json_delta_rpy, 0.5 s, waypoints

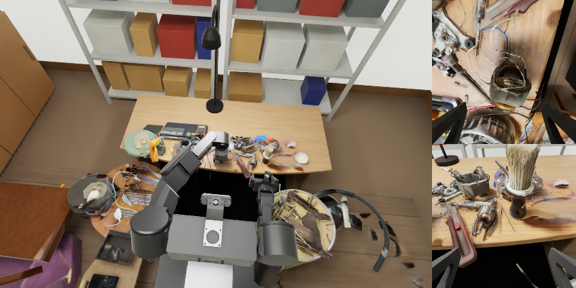R 436 -230 78, 92 0 -39, -1 -100 -3, 99. L 548 5 99, 17 4 -99, -98 -6 -17, 87. Camera -190 -6 1283, 56 3 -83, 9 -100 2

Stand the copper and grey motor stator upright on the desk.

{"left": {"position": {"x": -0.5, "y": 0.6, "z": -21.2}, "rotation": {"roll": 8.1, "pitch": 8.9, "yaw": -7.6}, "grip": 0.86}}
